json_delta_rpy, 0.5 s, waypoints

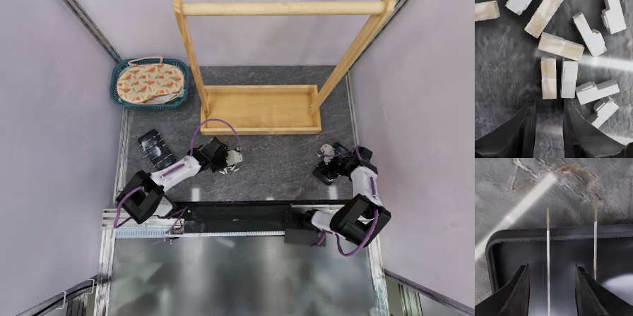R 246 -375 29, 29 40 -87, 81 -59 -1, 29. L 225 93 17, 12 -46 -88, -96 -29 2, 17. Camera 47 10 1004, 21 2 -98, 9 -100 0

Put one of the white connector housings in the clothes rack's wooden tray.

{"right": {"position": {"x": -3.2, "y": 0.5, "z": -3.5}, "rotation": {"roll": -0.1, "pitch": 0.2, "yaw": -0.1}, "grip": 0.33}, "left": {"position": {"x": 5.6, "y": -14.4, "z": 2.4}, "rotation": {"roll": 0.1, "pitch": -1.0, "yaw": -0.3}, "grip": 0.19}}
